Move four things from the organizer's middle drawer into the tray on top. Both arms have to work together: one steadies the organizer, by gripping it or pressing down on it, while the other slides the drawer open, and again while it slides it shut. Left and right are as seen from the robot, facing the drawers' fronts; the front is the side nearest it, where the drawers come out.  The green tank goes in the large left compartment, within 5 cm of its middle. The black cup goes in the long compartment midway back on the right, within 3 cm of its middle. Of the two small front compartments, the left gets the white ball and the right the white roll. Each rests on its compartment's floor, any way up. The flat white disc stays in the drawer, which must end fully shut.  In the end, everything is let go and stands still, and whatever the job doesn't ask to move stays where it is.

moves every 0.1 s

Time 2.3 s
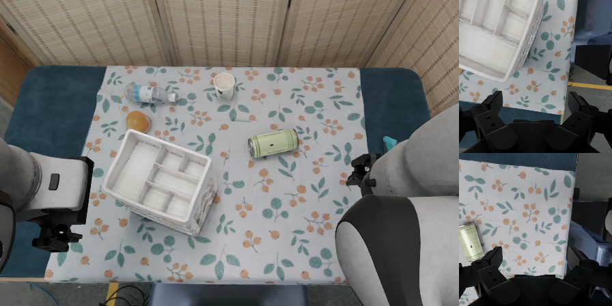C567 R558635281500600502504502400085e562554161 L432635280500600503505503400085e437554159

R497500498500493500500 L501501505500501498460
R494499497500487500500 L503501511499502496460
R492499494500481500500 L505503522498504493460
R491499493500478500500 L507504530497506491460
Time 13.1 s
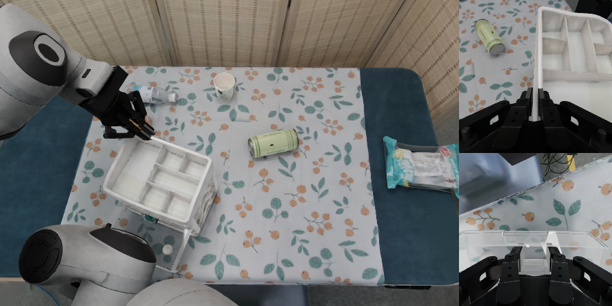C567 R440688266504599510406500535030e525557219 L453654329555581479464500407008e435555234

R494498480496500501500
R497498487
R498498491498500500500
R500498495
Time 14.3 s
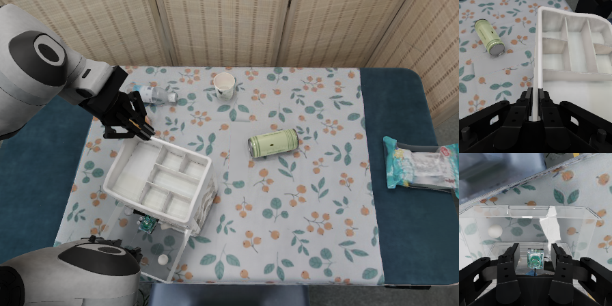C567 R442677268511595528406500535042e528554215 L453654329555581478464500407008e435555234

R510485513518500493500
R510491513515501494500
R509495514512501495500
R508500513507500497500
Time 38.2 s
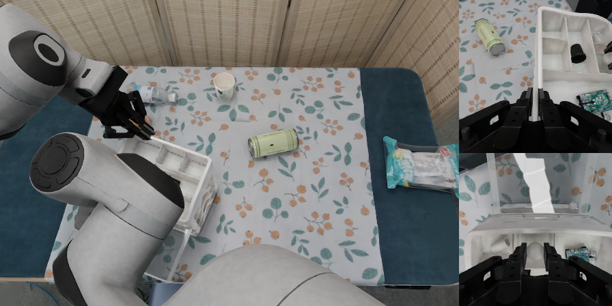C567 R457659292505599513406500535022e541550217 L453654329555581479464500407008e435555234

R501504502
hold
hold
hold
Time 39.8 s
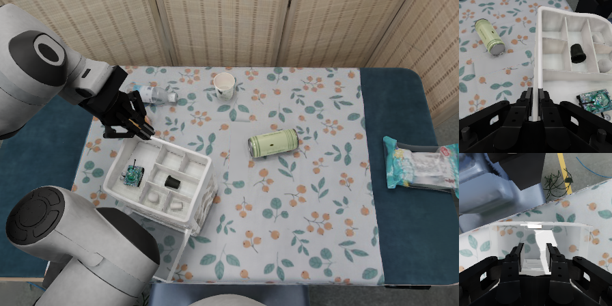C567 R443669261498600494406500534029e537551215 L453654329555581479464500407008e435555234

R474534474
R480534479502500499500
R487530489504500499500
R491527494504500498500
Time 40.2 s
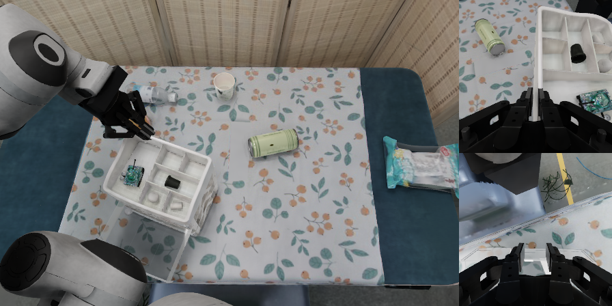C567 R436682253499600497406500534029e530555220 L453654329555581479464500407008e435555234

R496519499503501499500
R498515502502501499500
R500507506503500499500
R502503507504500498500
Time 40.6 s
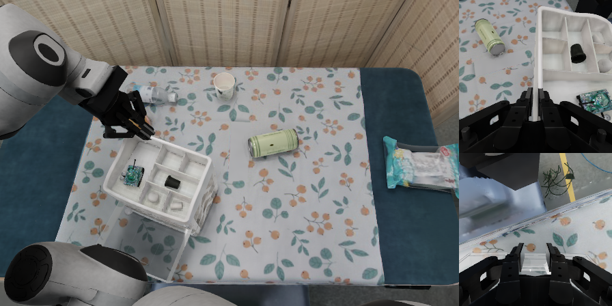C567 R436687253501600501406501535029e526557222 L453654329555581479464500407008e435555234

R504500513506500498500
R506501516508500497500
R509502522511500496500
R511502525512500495500
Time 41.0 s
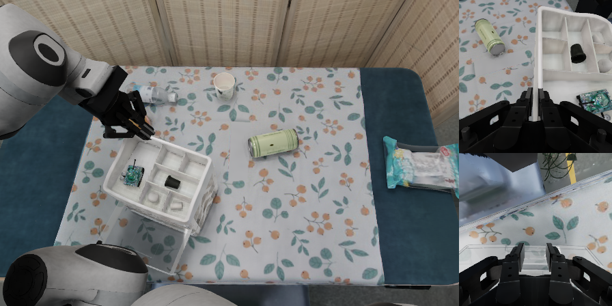C567 R438687261505599514406500534029e526557221 L453654329555581479464500407008e435555234

R513502530514501494500
R513502534515501493500
R512503533515500494500
R510503530514500494500
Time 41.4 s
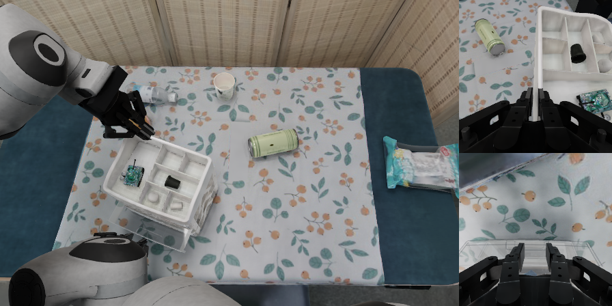C567 R443688274513593534406500534029e524558221 L453654329555581479464500407008e435555234

R510502527512500495500
R508501524510500496500
R507501520505500498500
R507500519
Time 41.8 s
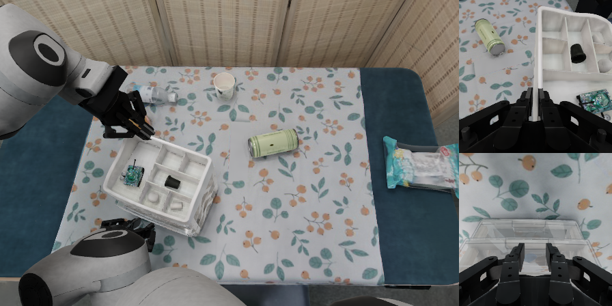C567 R446688282516588544406500534029e522559222 L453654329555581479464500407008e435555234

R504500514
R503500511
R501501504
R501501504
R501501504
R501501504
R501501504
R501501504
R501501504
R501501504
R501501504
R501501504
R501501504
R501501504
R501501504
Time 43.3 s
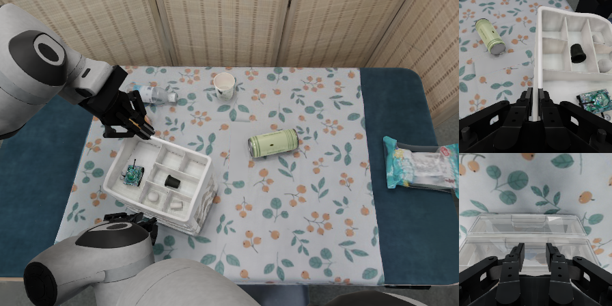C567 R447688286517588544406501535029e523559223 L453654330555581479464500407008e435555234

R500498500500500500530 L500500499500500500527
R498495497500500500530 L500500499500500500527
R496487491500500500527 L496495501500500500525
R494482483500500500518 L492487507501499500516
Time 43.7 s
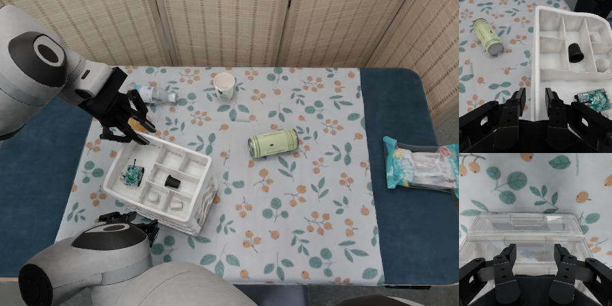C567 R446685284516588544406500534054e524558222 L452654329555581478464499407030e435555234

R493480479500501500509 L486476509501500500507
R495482480 L483471510
R496486485 L485474510
R497488488 L488480508
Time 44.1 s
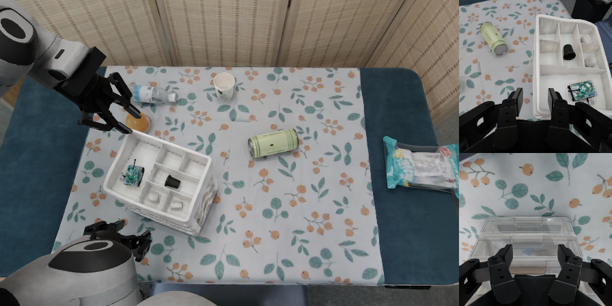C567 R444679278516588544406500535059e526556218 L446644332555581479463500407034e433555234

R499494492 L495492505
R500499496 L499498504
L501500503
L501500503
